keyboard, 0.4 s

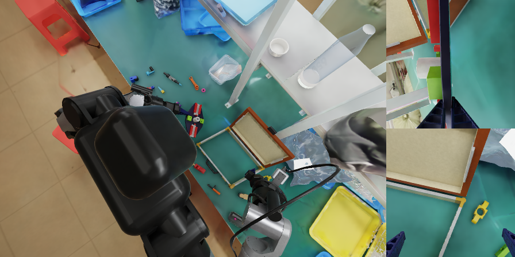R 304 801 -28, 37 81 47, 80 -1 -60, 103. L -30 924 293, 86 50 -14, -49 87 9, 8. Camera 1044, 0 97 23, 100 0 0

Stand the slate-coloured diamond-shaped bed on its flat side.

L> a1 f29 s2 x8
